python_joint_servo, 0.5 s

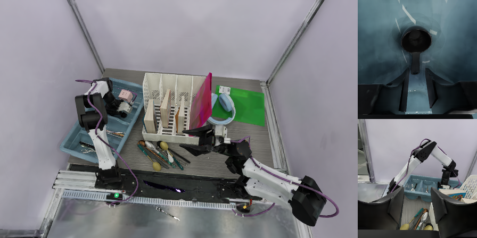R joints 50 51 20 58 -33 10, 118 -14 330, 6 92 39, 99 -10 8, 53. L joints 14 126 96 -65 8 114, 399 414 23, -5 -16 -99, -99 17 3, 30. Camera -185 -2 978, 51 2 -86, 7 -100 2
right.servo_j([0.869, 0.881, 0.355, 1.004, -0.575, 0.179])
right.gripper.move(0.053)
left.servo_j([0.247, 2.202, 1.681, -1.129, 0.133, 1.988])
left.gripper.move(0.030)

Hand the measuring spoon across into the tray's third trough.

right.gripper.move(0.054)
left.servo_j([0.263, 2.033, 1.857, -1.450, 0.140, 1.855])
